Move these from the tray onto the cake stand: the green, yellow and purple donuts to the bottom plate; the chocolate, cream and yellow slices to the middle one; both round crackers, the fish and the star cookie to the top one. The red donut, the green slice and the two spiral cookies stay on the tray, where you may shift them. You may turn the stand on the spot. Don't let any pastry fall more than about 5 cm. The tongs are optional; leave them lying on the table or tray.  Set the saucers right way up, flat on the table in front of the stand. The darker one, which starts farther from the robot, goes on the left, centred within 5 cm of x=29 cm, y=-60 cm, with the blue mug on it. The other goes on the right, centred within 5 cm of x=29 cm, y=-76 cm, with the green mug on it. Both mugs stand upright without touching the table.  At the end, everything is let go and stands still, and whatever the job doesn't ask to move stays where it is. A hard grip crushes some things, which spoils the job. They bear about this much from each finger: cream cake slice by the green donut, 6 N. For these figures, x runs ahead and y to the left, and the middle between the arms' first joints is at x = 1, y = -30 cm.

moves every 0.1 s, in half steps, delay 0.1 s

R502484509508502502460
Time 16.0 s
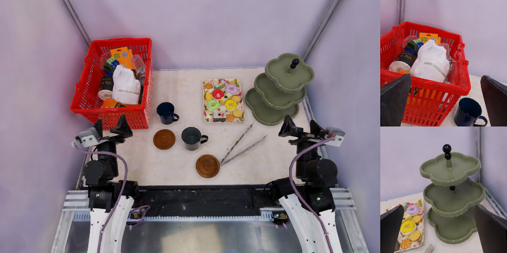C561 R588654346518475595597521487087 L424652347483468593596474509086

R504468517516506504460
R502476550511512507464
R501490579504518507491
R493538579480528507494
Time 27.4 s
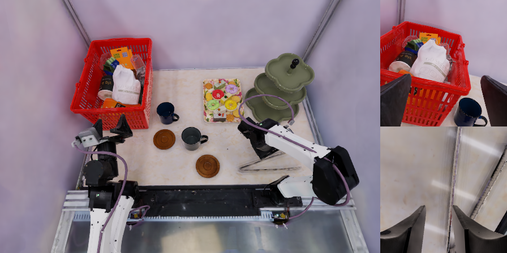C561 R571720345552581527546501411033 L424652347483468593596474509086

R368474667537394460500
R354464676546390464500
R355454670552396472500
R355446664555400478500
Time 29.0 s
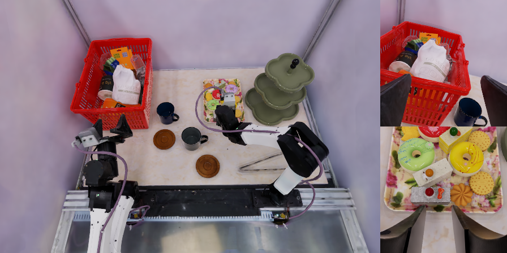C561 R531716390501546589600497501033 L424652347483468593596474509086

R485500509507494506500
R487494509507496506500
R490488508506498508500
R494486507505500505500
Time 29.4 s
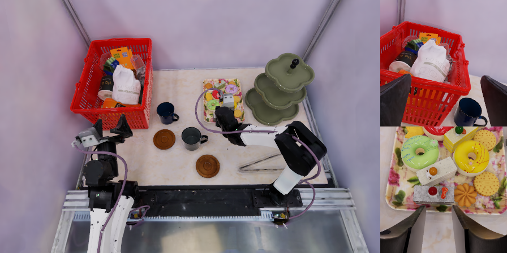C561 R530717391498545589600498503033 L424652347483468593596474509086

R497492503
R501496502
hold
hold
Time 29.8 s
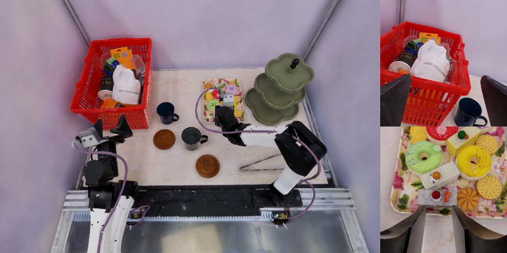C561 R529717391497544590600499503033 L424652347483468593596474509086

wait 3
R500498500500500500540
R500498500500500500540
R500498500500500500540
R500498500500500500514
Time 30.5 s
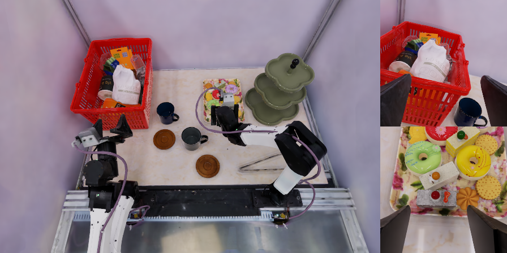C561 R529717391497544590600499503075 L424652347483468593596474509086

R500498500500500500509
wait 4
R495500511503500503500
R490502522507500506500
R486522540507502506500
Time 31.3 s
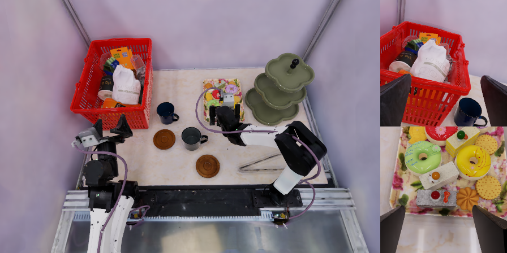C561 R529717391497544590600500503084 L424652347483468593596474509086

R483544553506502508500
R482558547505502505500
R488560532503500503500
R490544516
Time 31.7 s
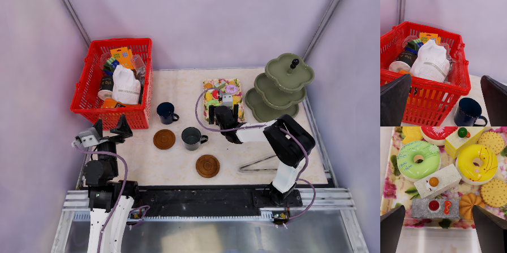C561 R529727397500545589600499501084 L424652347483468593596474509086

R491532510503498503500
R494518507
R497514503
R498510501
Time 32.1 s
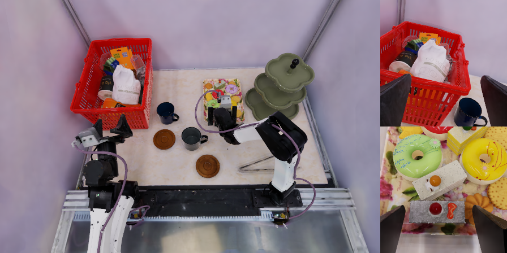C561 R529729398500544590600500501084 L424652347483468593596474509086

R498510501
R498512500
R498512500
R498512500
